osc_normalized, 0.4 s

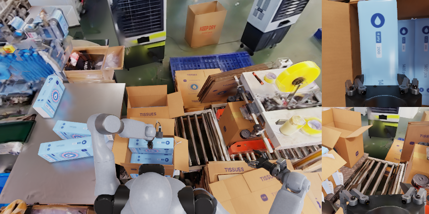R 302 -568 513, 71 39 -58, 50 -87 3, 90. L 444 54 341, 18 -1 -98, -98 4 -18, 74. Camera -114 -41 1619, 57 2 -82, 2 -100 -1

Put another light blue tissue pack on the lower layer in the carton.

[0.000, 0.000, 0.000, 0.000, 0.000, 0.000, -1.00, 0.006, 0.001, -0.119, 0.014, -0.004, 0.002, 0.28]
